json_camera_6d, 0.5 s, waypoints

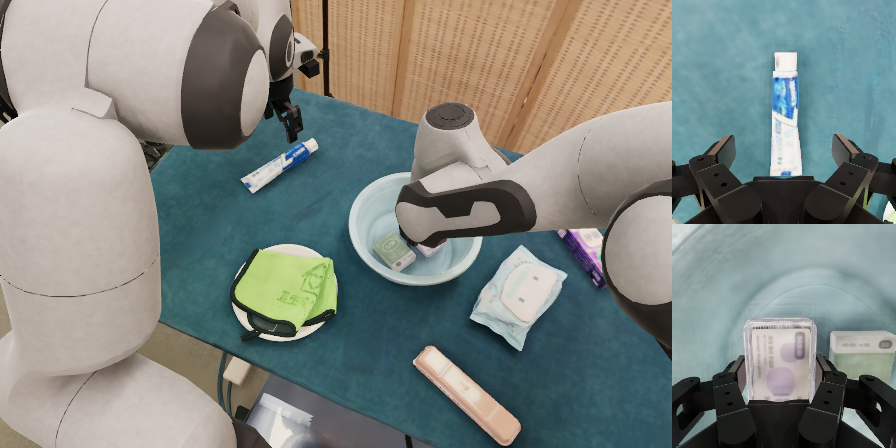R 184 16 930, 6 53 85, -80 53 -28, 56. L -121 -210 976, 0 55 84, 61 66 -43, 85. Camera 823, 0 -55 -83
{"right": {"position": [0.184, 0.016, 0.930], "rotation": [0.594, 0.662, -0.457, -0.802, 0.529, -0.275], "gripper": 0.056}, "left": {"position": [-0.121, -0.210, 0.976], "rotation": [0.792, -0.509, 0.337, 0.611, 0.662, -0.434], "gripper": 0.085}}

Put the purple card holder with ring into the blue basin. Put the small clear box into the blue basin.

{"right": {"position": [0.181, 0.015, 0.939], "rotation": [0.593, 0.668, -0.450, -0.803, 0.535, -0.264], "gripper": 0.016}, "left": {"position": [-0.121, -0.209, 0.974], "rotation": [0.795, -0.505, 0.335, 0.607, 0.665, -0.436], "gripper": 0.085}}
